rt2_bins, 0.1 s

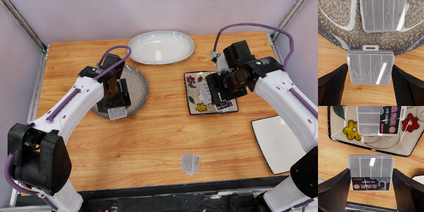R 368 -195 135, 31 10 -95, 30 -95 -1, 65. L 360 199 85, 25 8 -97, 23 -97 -2, 66. Camera 50 43 795, 40 -1 -91, -2 -100 0

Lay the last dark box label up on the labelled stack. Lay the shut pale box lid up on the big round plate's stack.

0 137 130 129 128 130 127 106 137 128 128 128 129 130 106
